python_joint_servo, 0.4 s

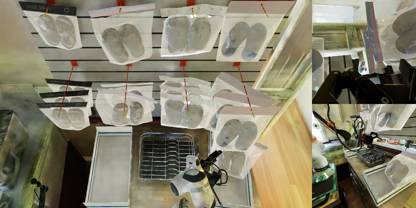R joints -16 -14 -12 -140 -132 151 49, 518 -321 322, 62 -73 -28, -18 21 -96, 70. Camera -16 2 1504, 59 2 -80, 3 -100 0
arm.servo_j([-0.284, -0.244, -0.208, -2.441, -2.312, 2.635, 0.861])
arm.gripper.move(0.070)

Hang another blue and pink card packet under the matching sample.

arm.servo_j([-0.228, 0.032, -0.225, -2.240, -2.146, 2.520, 0.794])
arm.gripper.move(0.069)
